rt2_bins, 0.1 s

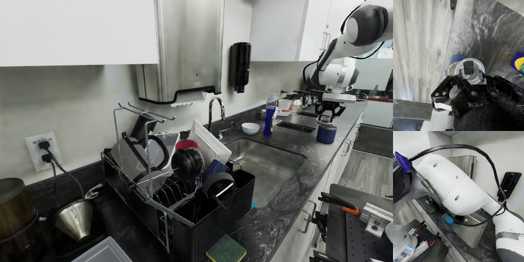R 247 -698 146, 6 -18 -98, 99 16 4, 52. Camera 257 565 464, 54 -77 -35, -82 -57 0

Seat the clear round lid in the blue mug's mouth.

0 126 123 127 129 128 128 52
